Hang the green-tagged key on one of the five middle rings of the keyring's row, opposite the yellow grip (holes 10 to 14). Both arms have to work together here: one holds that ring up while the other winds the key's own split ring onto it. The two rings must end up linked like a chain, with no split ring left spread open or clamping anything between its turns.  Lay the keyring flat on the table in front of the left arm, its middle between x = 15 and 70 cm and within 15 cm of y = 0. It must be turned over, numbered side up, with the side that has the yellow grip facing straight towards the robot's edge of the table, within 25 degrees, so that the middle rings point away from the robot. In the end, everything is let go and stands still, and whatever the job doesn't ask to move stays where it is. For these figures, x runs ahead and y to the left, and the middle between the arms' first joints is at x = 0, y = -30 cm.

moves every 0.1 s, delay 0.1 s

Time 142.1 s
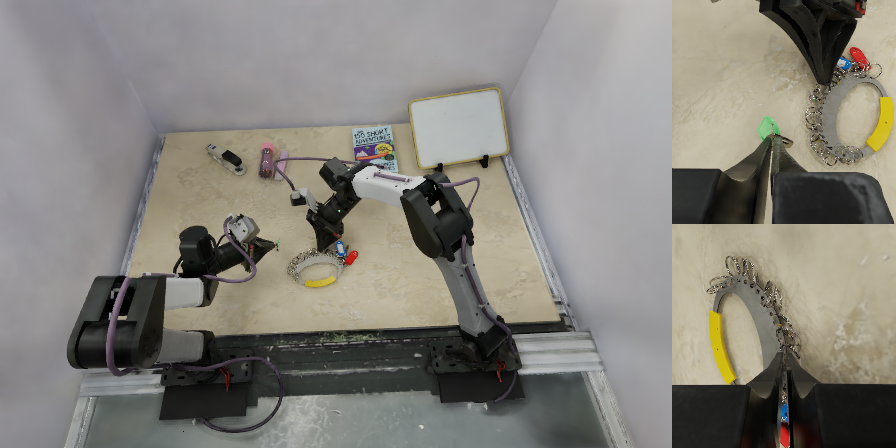C559 R485718361435568466504547588002 L457703356577523559561496421002

R496490504512510502500
R492489508514511503500
R490489510514511504500
R489489511515511504500
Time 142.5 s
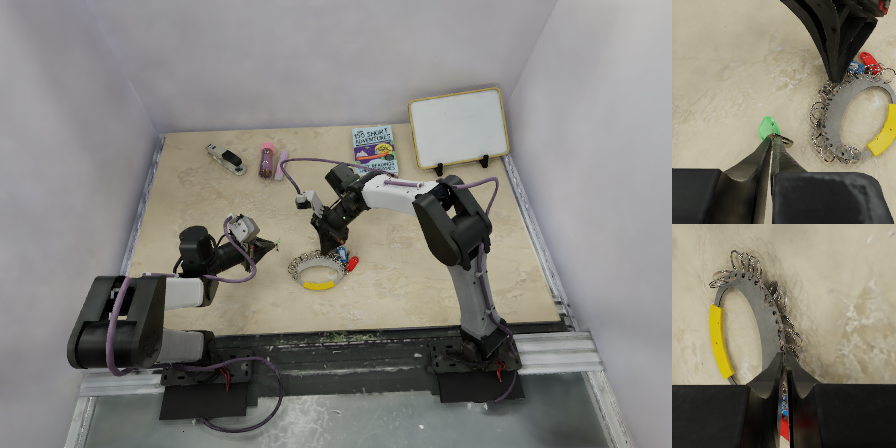C559 R487717360433571477512541591002 L457703356577523559561496421002

R489489512515511504500
R490491512513509503500
R490493512510506503500
R491495513507503502500
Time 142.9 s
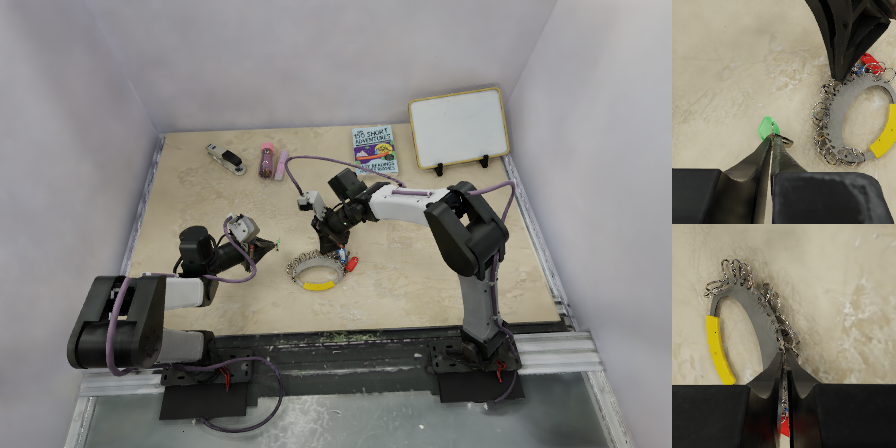C559 R486714360430571490520532593002 L457703356577523559561496421002

R493496511505502502500
R494496510505501502500
R494496509504501502500
R495497508504500501500
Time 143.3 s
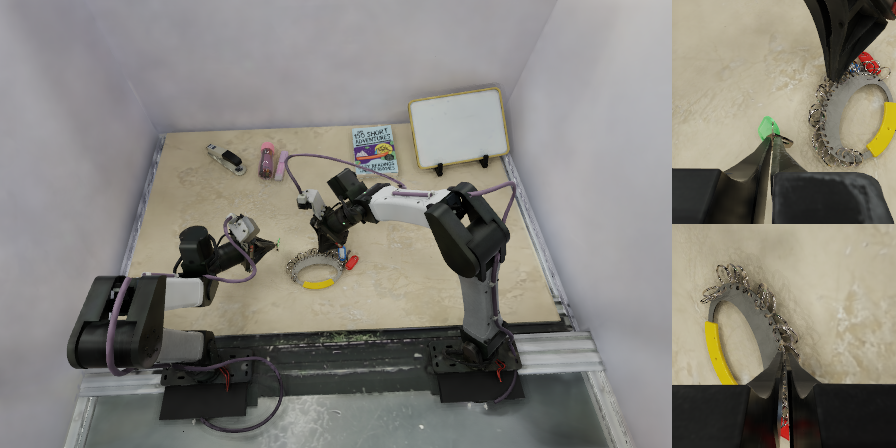C559 R485714361429570493521530593002 L457703356577523559561496421002

R496497505
R497498503
R497498503
R497498503
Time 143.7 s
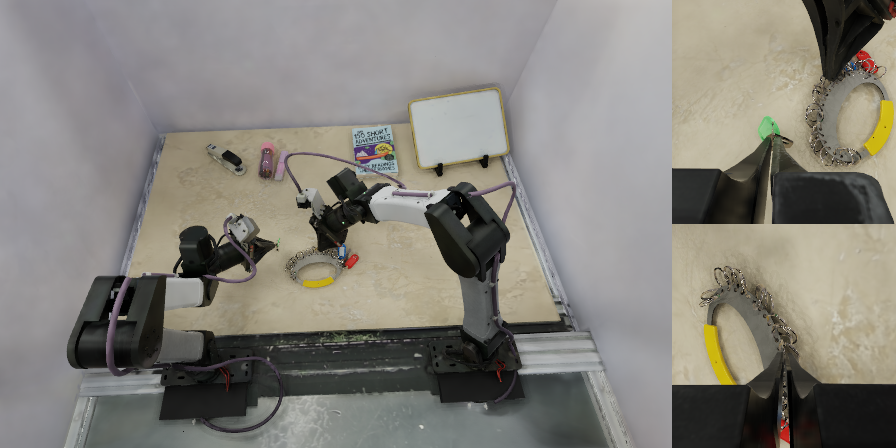C559 R485714362429570494521529593002 L457703356577523559561496421002

R498498503
R498498502
hold
hold
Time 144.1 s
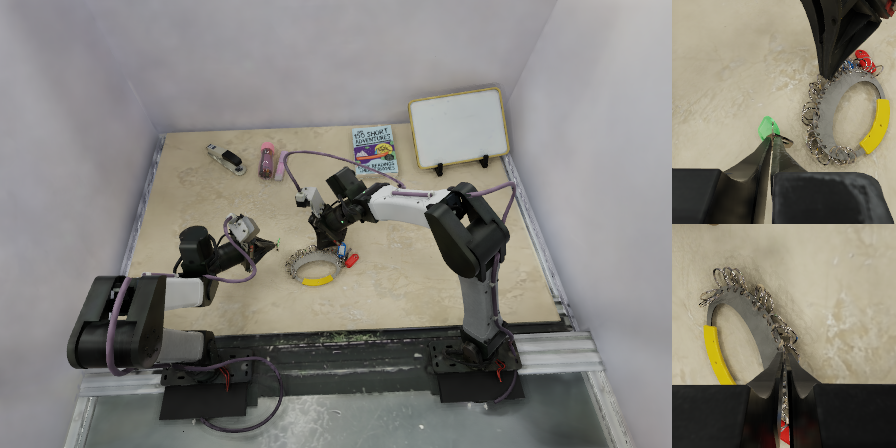C559 R485713363429571496522527594002 L457703356577523559561496421002

R499500498
R500501498
R500501497
R500501497
R500501497
R500501497
R500501497
R500501497
R500501497
R500501498
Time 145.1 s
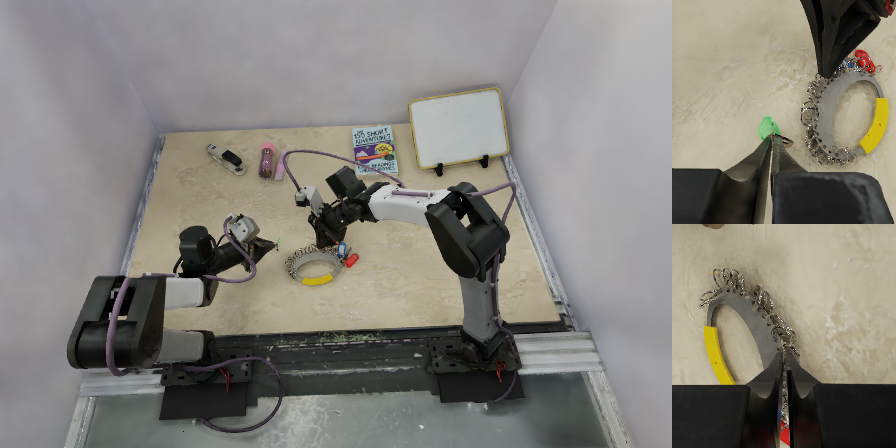C559 R484713363429570496521527594002 L457703356577523559561496421002

R501502498
R501502499
R501502499
R501502499
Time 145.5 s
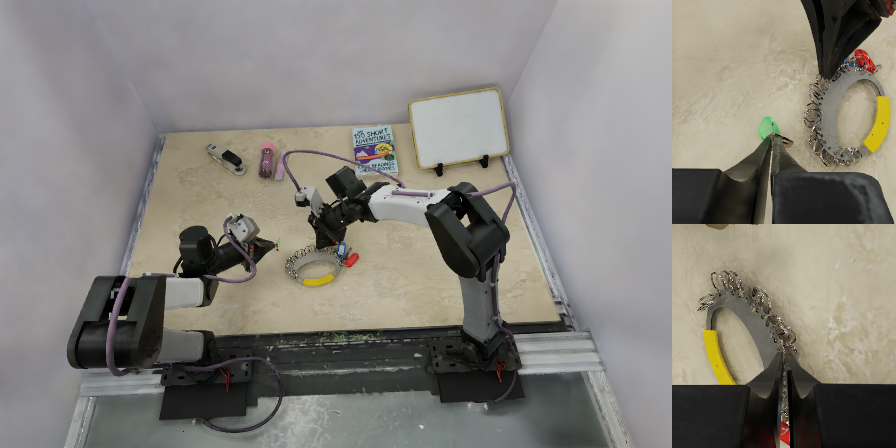C559 R484712363429570495521528594002 L457703356577523559561496421002

R501502500
hold
hold
hold
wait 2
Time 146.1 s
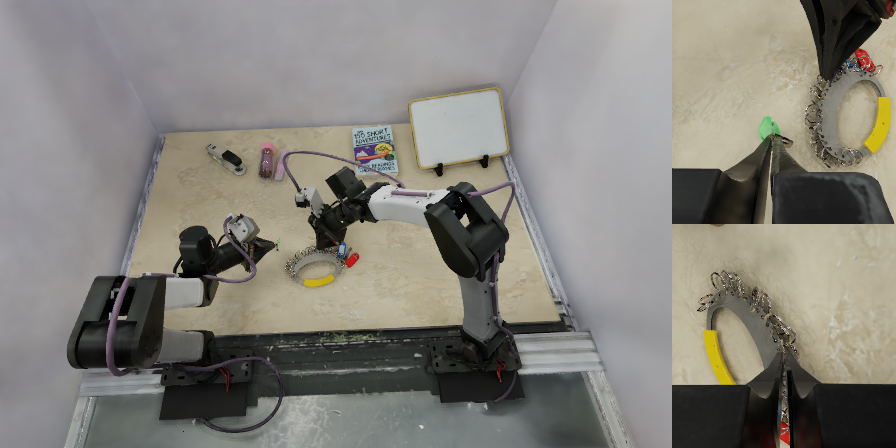C559 R484713362429570494521528594002 L457703356577523559561496421002

hold
R500499500500500500490
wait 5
R500498501
hold
hold
hold
hold
R499498500503504501499 L500500498
R498496500506508502499 L500499495499499501499
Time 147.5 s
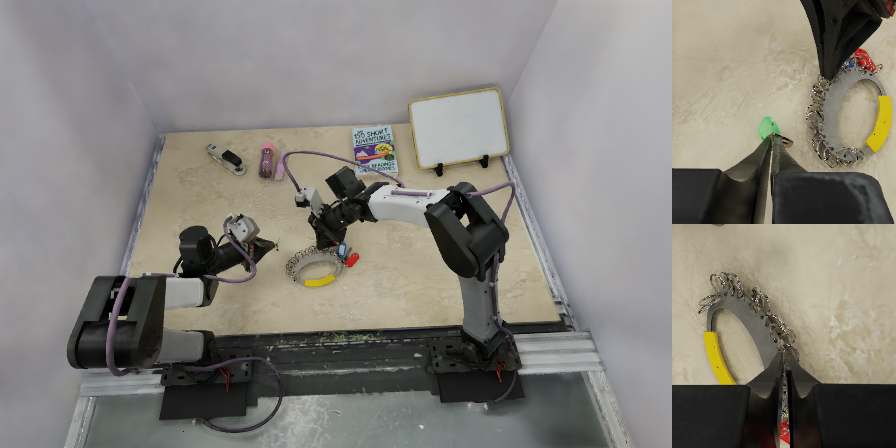C559 R484713362429570494521528594002 L457703356577523559561496421002

R497494500508511502499 L499499493498498502499
R498492500510514502499 L499500490497497503499
R497489503512516502499 L498504488496496503499
R497489506513517502499 L498509487494496504499
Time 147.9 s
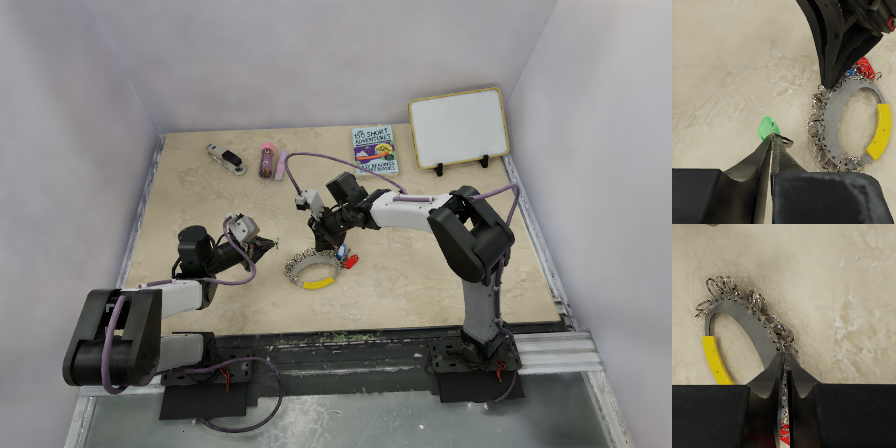C559 R483712360428569502526524593002 L458699355577522560562499421002

R498489508513518502499 L497512486492495504499
R499490509513519502499 L496511487493495504499
R500490510514519503499 L496511487493495504499
R501490510514520503499 L495513487492495504499
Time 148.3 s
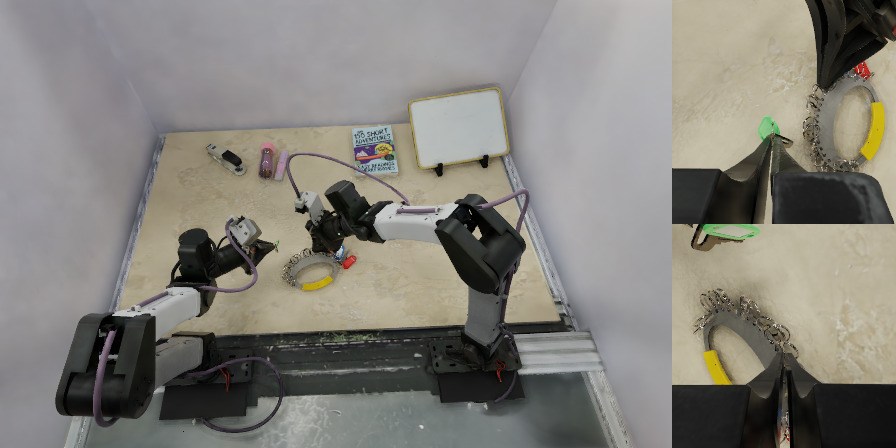C559 R482710359427566516536517592002 L457699353574525562564500423002

R501490510514520503499 L496513487492495504499
R501490509514520503499 L496513486492495504499
R502490509513521504499 L496513486492495504499
R504490509513521504499 L496513486492495504499
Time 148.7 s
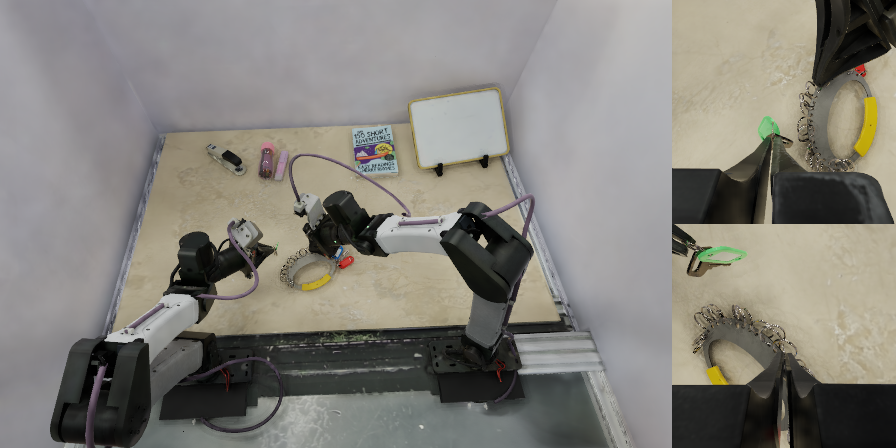C559 R480707359427561530546510588002 L457698350572528563566500425002

R505490509513521504499 L496514489492495503499
R505490509513521504499 L496514492493496502499
R506489509513522504499 L496515494493497502499
R507489509513522504499 L496513495494498501499
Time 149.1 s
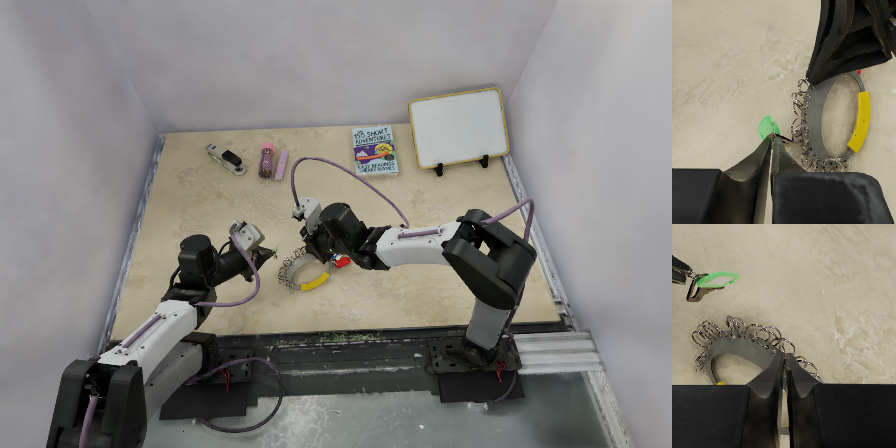C559 R479705357429555544556505583002 L457699348570531564568500426002

R510491509511519503499 L497512496495498501499
R512494510508515502499 L497510496496498501499
R514495511506512501499 L498509497496498501499
R514496511505511501499 L498506498497499500499
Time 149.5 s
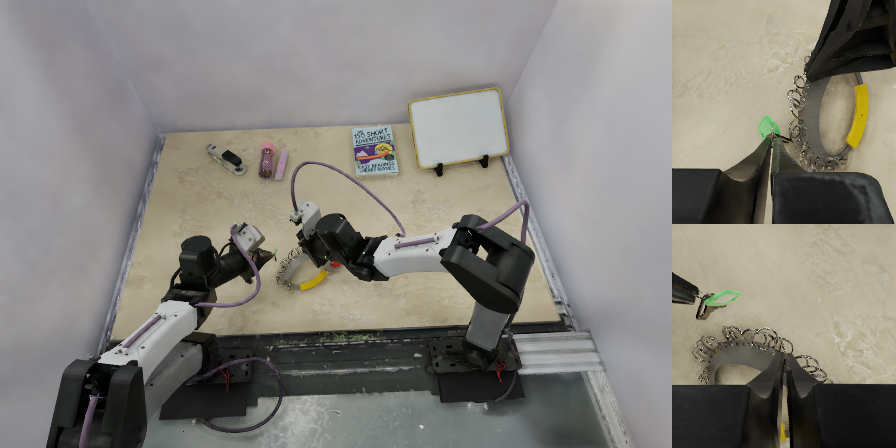C559 R478704357432551552562502579002 L456701347569534564569498427002

R513496509505509501499 L499503499
R512497508504509501499
R511497508504508501499
R508497507503506500499
